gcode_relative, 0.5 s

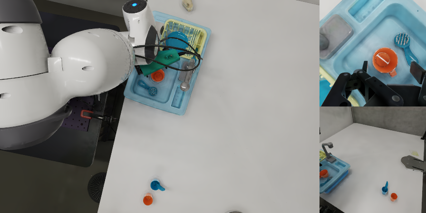R 381 123 118, 22 -30 -93, -80 -59 0, 80. Camera 434 -72 1053, -1 6 -100, 98 20 0

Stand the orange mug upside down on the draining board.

G91 G1 X-0.2 Y-0.4 Z-2.6 A0.0 B0.0 C0.0 S79.9
